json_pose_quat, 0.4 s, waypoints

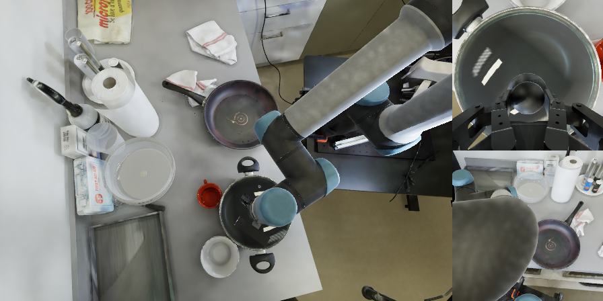R 414 270 159, -1 0 -100, 67 -74 0, 43. Camera 523 262 919, -7 -27 -96, -97 24 1
{"arm": {"position": [0.414, 0.270, 0.159], "rotation": [0.002, -0.934, -0.358, 0.003], "gripper": 0.043}}

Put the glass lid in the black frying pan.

{"arm": {"position": [0.416, 0.271, 0.189], "rotation": [0.001, -0.934, -0.358, 0.000], "gripper": 0.003}}
